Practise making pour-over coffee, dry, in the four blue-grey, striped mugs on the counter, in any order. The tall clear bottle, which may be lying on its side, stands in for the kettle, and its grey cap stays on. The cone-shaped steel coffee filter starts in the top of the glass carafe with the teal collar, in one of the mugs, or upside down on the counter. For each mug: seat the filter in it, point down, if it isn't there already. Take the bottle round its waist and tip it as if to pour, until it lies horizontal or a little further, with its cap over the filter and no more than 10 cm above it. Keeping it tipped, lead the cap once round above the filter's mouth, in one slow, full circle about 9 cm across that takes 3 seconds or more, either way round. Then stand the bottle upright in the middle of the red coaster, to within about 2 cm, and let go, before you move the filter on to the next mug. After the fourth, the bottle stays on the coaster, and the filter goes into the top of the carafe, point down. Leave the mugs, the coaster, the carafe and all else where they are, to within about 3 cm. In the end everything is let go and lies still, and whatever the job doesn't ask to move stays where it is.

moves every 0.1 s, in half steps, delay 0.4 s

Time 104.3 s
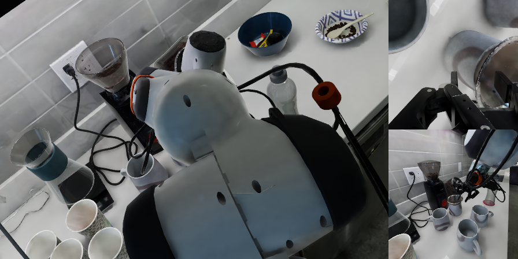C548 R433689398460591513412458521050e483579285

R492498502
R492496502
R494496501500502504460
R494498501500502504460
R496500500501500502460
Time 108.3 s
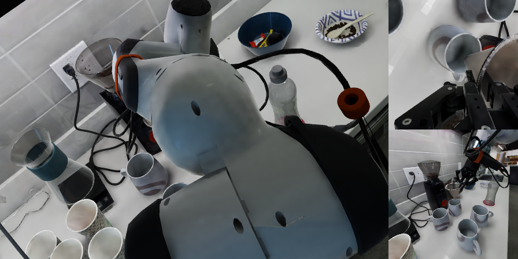C548 R432668399459590514413457522015e486576278

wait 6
R509500491501506502490
R516498478501514502490
R536494452502532504490
R551486424502548504490
R571478389503566505490
R586472361504578507490
R591472348505582509490
R589476344505580511490
R575484365505566511490
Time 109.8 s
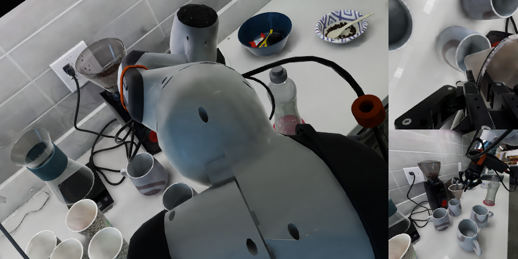C548 R437669395462590520418457537015e489573272

R565492390506556508490
R548502428506538504490
R534512458505526502490
R521526480505514502490
R513538495504508500490
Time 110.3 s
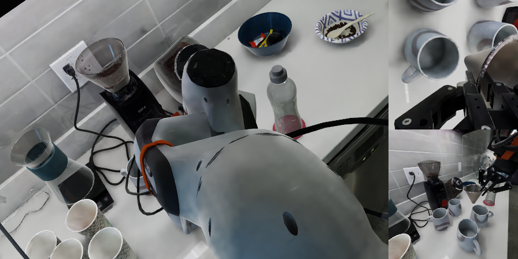C548 R451667372472589535445455571015e501569246

R510554502504506500490
R505566506504504500490
R503576510
R498582510
R497574513
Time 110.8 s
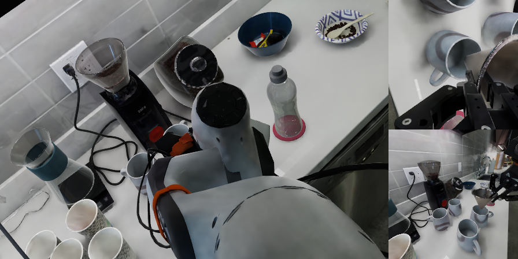C548 R456672364476589539455454576015e503570237

R497564513
R500544513
R500530513
R501516511
R502508508
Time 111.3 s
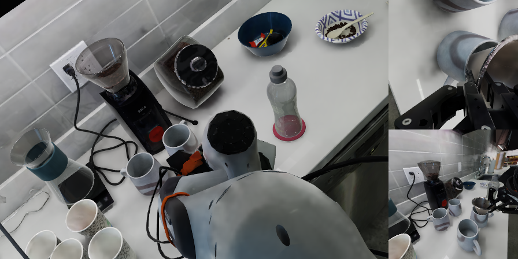C548 R456685363477589540456454577015e501569245

R504502507
R504502507
R504502507
R503500505
R502500504
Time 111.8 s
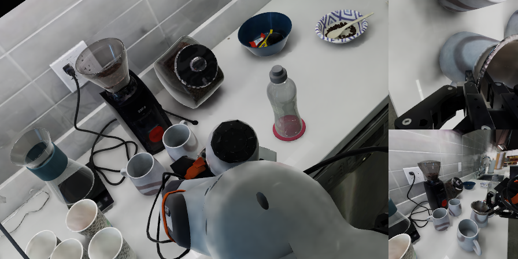C548 R456690364476588540456453577015e499569251

hold
hold
R501500502500502500522
R501500502500502500522
R501500502500502500521
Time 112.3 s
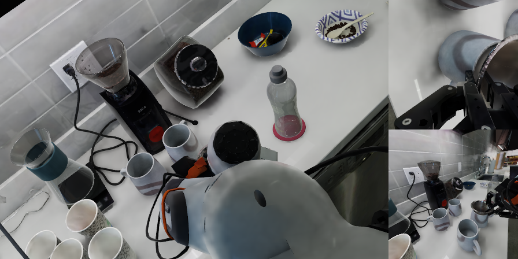C548 R456691364476588541456453576015e499569252

R501500502500502500512
hold
hold
hold
hold
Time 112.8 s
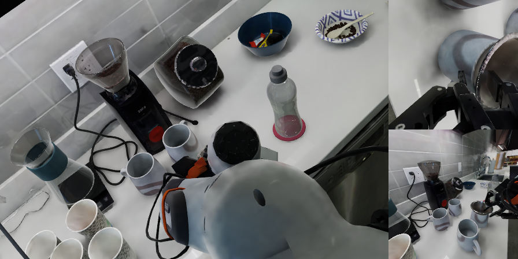C548 R456691365476588541456452576034e499569252

hold
hold
hold
hold
R503490496
R505482493
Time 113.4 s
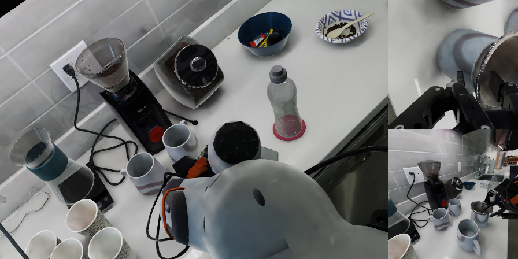C548 R456691365477588541457452577036e499569252

R516464483498500501500
R526450471495502503500
R553440464488508508500
R578436455484516513500
R611448459476526519540
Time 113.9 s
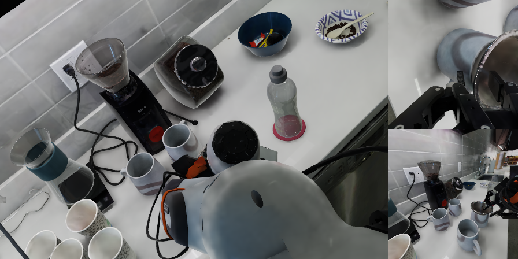C548 R457690365477588542457452577036e499569250

R636462464471534522540
R647478483467544528540
R649486505465550533539
R632492538468552543530
R617494566472554550521
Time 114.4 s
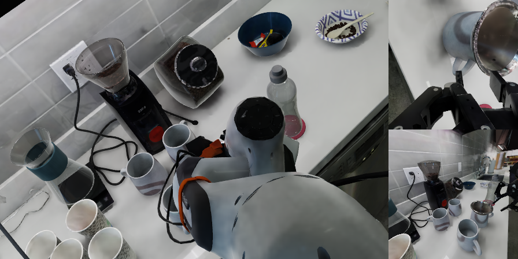C548 R469682363476590537469457585044e504569240

R594500596476550559511
R577504620481544564500
R554506636488536569500
R537508647493530569500
R524508638496522563500
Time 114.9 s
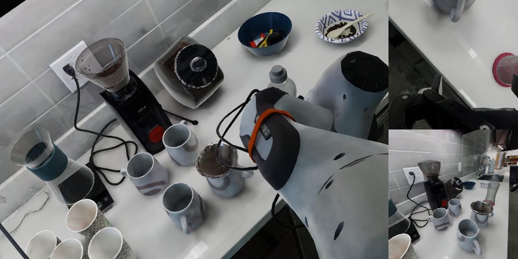C548 R498678366465588531512471595087e508570241

R519510625499516555500
R514508596501508542500
R512504572503504532500
R508498546503500519500
R503490528505498511500e507514528
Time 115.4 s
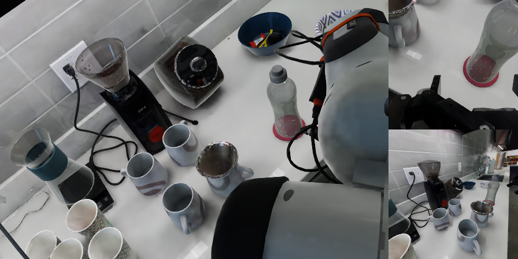C548 R508677387437568538546492588088e505572268

R498484514505498506500e508504507
R493480508505498506500
R494480505505498504500
R493482504505498504500
R494484501505498504500
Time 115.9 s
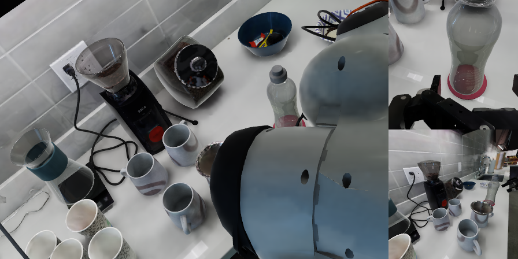C548 R510681397430559540550501586088e503578284

R496490500
R497494499
R499496498
hold
hold
